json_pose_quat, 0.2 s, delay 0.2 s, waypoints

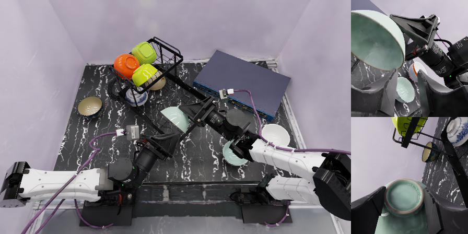R 262 3 254, 70 71 1, 25 -24 -94, 54. L 149 44 272, 86 -51 11, -42 -56 72, 30. Camera -126 25 850, 51 2 -86, 0 -100 -2
{"right": {"position": [0.262, 0.003, 0.254], "rotation": [0.600, -0.688, 0.148, -0.381], "gripper": 0.054}, "left": {"position": [0.149, 0.044, 0.272], "rotation": [0.461, 0.663, 0.089, 0.583], "gripper": 0.030}}

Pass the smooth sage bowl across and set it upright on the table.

{"right": {"position": [0.263, 0.003, 0.252], "rotation": [0.597, -0.692, 0.140, -0.381], "gripper": 0.038}, "left": {"position": [0.181, 0.026, 0.270], "rotation": [0.468, 0.665, 0.078, 0.577]}}
